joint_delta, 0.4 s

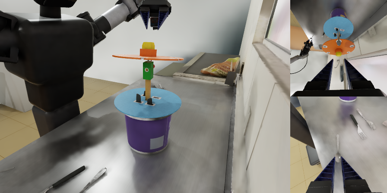R joints 77 -76 -37 -103 32 -61 -32, 117 -415 42, 31 63 -71, 90 -44 0, 21. L joints 51 127 90 -96 -32 -68 125, 388 119 401, 23 -66 -71, 94 34 -1, 40. Camera 666 -477 424, -42 81 -41, 89 46 0

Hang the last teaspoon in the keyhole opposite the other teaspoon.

R534513448484500483516479 L500500500500500500500501
